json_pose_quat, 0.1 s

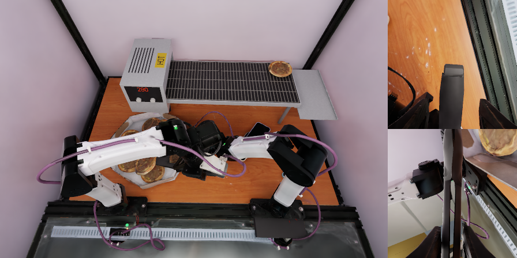R 119 80 133, -44 85 -29, -10 -37 -92, 17. L 86 -19 191, -9 -33 -94, -96 27 -1, 43. Camera -147 1 851, 52 2 -85, 2 -100 -2
{"right": {"position": [0.119, 0.080, 0.133], "rotation": [0.553, -0.800, -0.087, 0.216], "gripper": 0.017}, "left": {"position": [0.086, -0.019, 0.191], "rotation": [0.138, 0.593, -0.786, 0.108], "gripper": 0.043}}

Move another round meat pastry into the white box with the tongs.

{"right": {"position": [0.111, 0.075, 0.125], "rotation": [0.545, -0.800, -0.082, 0.237], "gripper": 0.012}, "left": {"position": [0.083, -0.027, 0.191], "rotation": [0.150, 0.584, -0.789, 0.114], "gripper": 0.042}}
